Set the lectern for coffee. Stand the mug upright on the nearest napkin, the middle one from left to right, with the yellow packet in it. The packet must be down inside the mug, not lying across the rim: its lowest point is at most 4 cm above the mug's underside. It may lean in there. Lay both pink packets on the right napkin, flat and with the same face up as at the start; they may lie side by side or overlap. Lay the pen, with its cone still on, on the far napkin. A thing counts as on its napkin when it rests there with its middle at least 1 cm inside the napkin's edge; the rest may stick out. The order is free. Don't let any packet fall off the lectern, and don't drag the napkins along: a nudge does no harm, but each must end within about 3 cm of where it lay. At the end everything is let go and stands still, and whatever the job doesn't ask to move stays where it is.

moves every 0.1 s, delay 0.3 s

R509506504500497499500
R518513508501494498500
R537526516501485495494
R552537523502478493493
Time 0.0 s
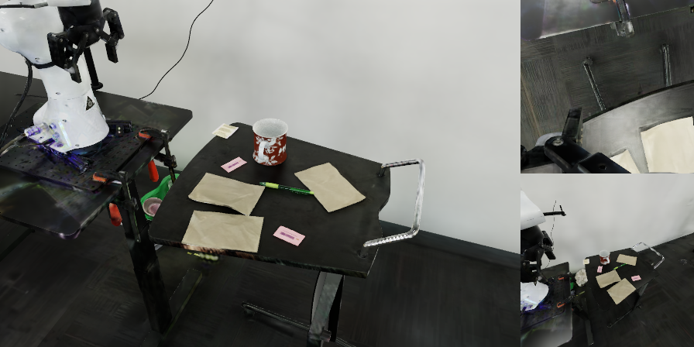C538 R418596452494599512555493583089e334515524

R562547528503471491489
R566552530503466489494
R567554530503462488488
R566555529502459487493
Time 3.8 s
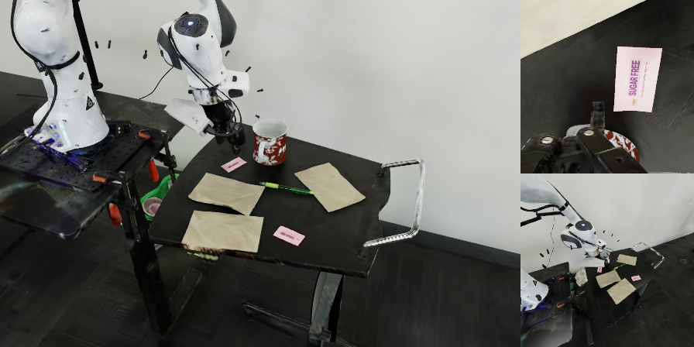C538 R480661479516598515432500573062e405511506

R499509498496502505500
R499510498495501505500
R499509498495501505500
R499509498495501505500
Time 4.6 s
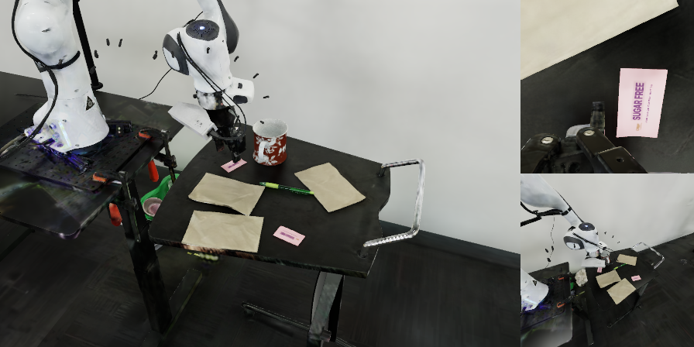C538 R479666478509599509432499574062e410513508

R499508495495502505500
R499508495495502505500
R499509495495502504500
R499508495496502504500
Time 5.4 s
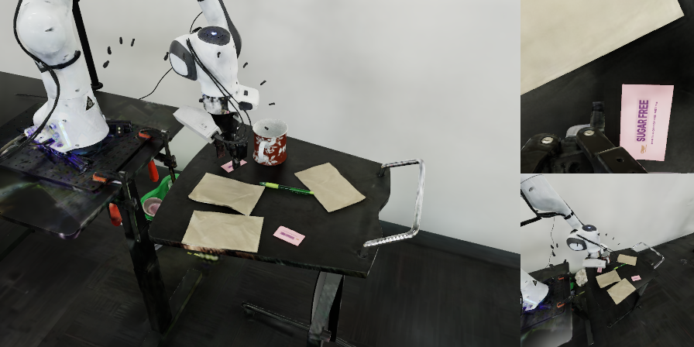C538 R479671477503600504433499575062e416517512

R499507497497502502500
R500507497498502502500
R500507498
R501507500
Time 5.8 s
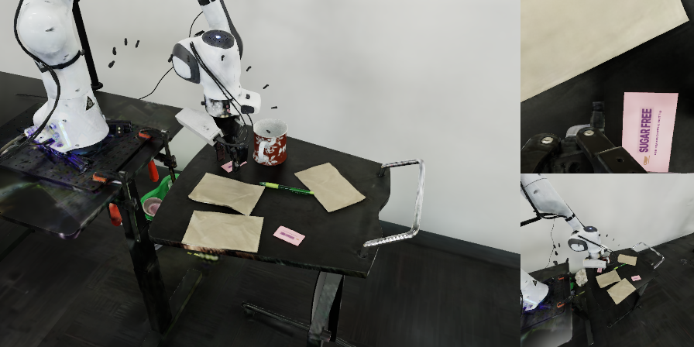C538 R479673477501600502433499574062e418518513

R501507500
R501508500
R500500500500500500500
hold
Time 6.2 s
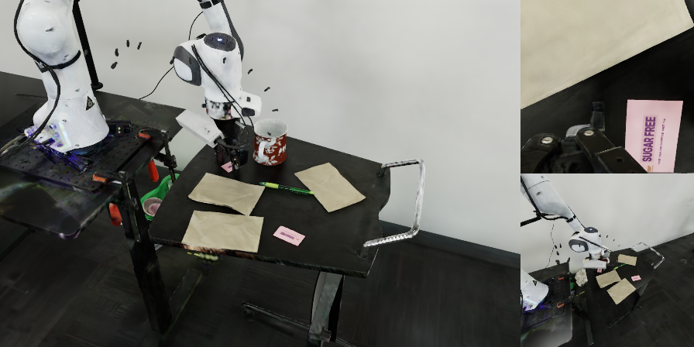C538 R478675476500600501433499574063e420519513

R499499500
hold
R499497500499500501500
R499494500499501501500
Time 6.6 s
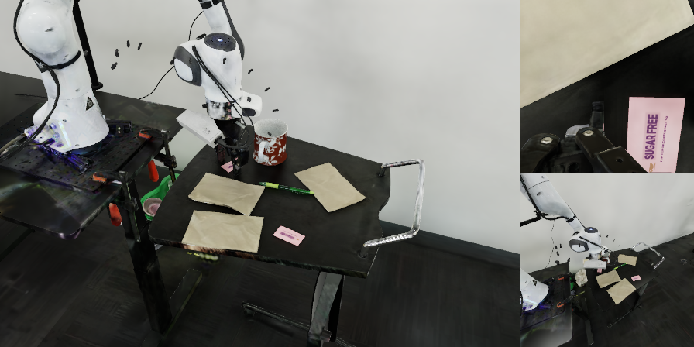C538 R479675476500600501433499575063e420519513

R499495500
R499496500
R499496500499501501491
R499496500499501501491
R498496500499501501493
R497498500
R497498500
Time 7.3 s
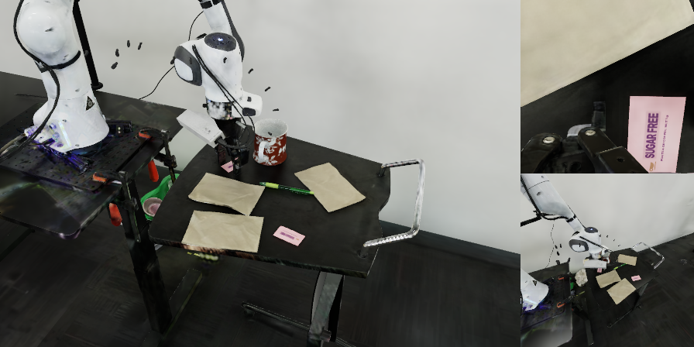C538 R479675476501600501433499574057e420519513

R497498500
R497498500
R496498500
R496499501
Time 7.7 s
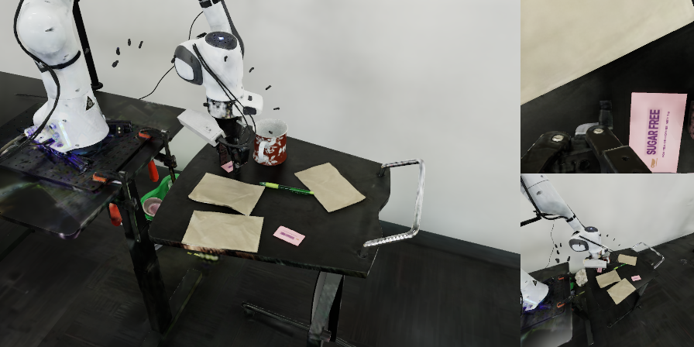C538 R480675476500600501433500575054e420519513

R497499501
R498499502501500500491
R499499502501500500492
R500498502501500500493
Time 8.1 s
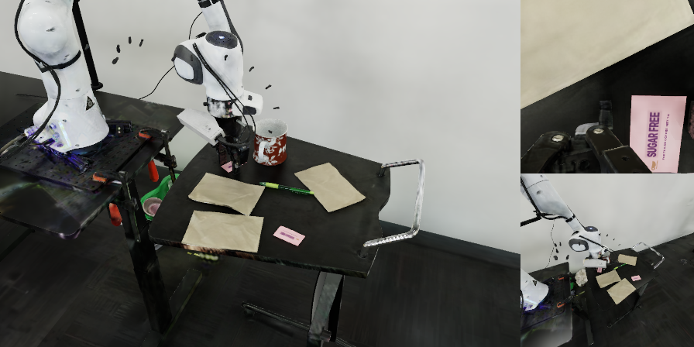C538 R479674476500600499434500575054e420519514

hold
hold
hold
hold
